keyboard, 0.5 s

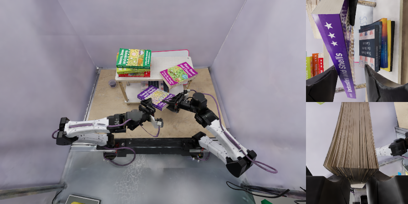R 61 630 350, -87 20 45, 4 94 -35, 20. L -17 642 354, 67 26 70, 0 94 -35, 45. Camera 952, -1 87 49, 100 1 0

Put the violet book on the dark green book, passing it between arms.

R> x20 L> w1 x3
